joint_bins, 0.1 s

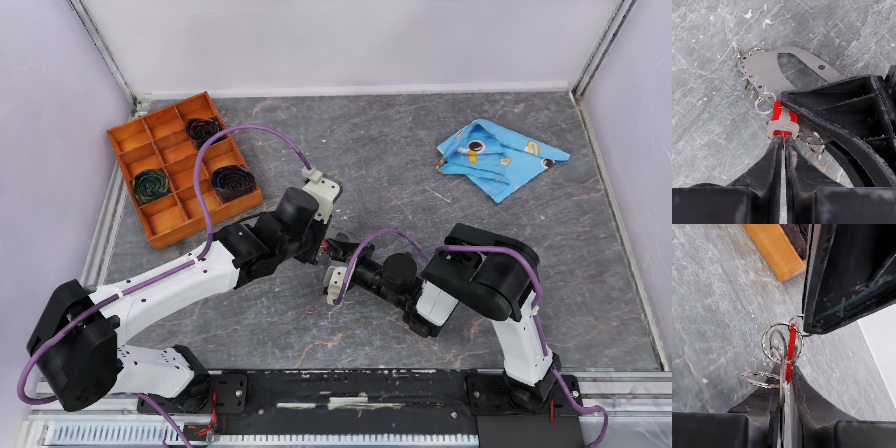R joints 53 118 29 86 -5 -47, 278 51 73, 53 85 -6, 61 -33 72, 7. L joints -46 76 49 -18 -11 -10, 263 73 127, 62 -37 -69, -52 -86 0, 2. Camera -164 2 955, 49 4 -87, 1 -100 -4

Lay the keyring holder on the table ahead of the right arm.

128 128 128 128 128 128 0 128 128 128 128 128 128 1
